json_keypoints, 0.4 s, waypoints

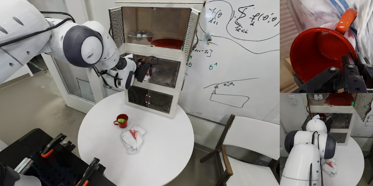R 861 63 363, 84 12 -54, -55 20 -81, 7. Camera 117 -355 821, 68 38 -62, 49 -87 0
{"arm": {"points": [760.6, 49.4, 427.6, 868.3, 60.7, 374.2, 853.3, 66.2, 352.0]}}

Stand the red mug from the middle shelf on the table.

{"arm": {"points": [755.6, 54.6, 436.4, 860.5, 65.2, 378.3, 849.3, 69.2, 362.2]}}
